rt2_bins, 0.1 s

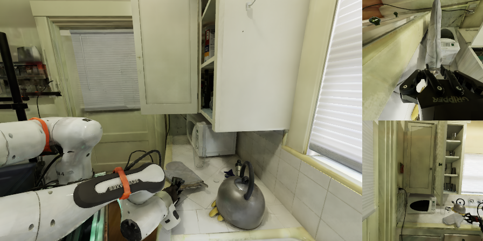R 421 -80 59, 74 62 -26, 21 16 96, 40. Camera 166 -644 546, 41 88 -24, 91 -42 -2

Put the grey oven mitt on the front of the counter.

0 128 128 128 128 128 128 254
